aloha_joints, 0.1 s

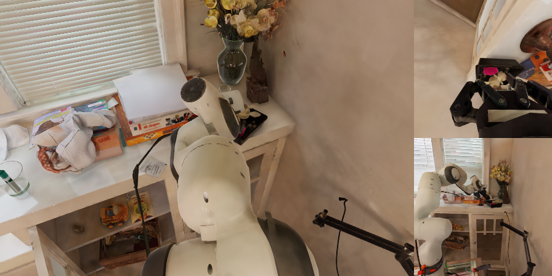R joints -9 29 -30 -90 -18 144 56, 635 -487 92, 16 -56 -81, 96 27 0, 67. Camera 150 3 749, 54 -43 -72, -62 -79 0
[-0.152, 0.513, -0.516, -1.571, -0.308, 2.513, 0.977, 0.76]

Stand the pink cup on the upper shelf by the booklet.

[-0.141, 0.548, -0.540, -1.518, -0.318, 2.473, 1.040, 0.76]
